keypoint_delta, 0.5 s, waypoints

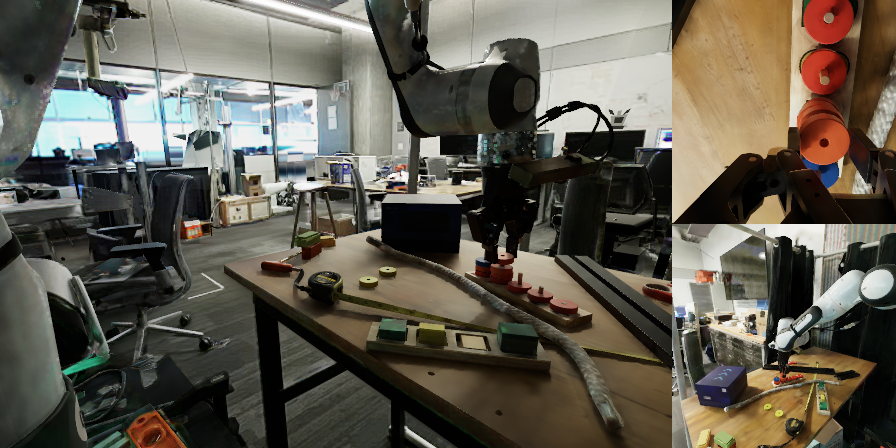R 296 193 608, 9 99 7, -93 11 -34, 35. Camera 259, 0 21 98, 100 2 0

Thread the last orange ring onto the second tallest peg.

R501504501467504488533497512
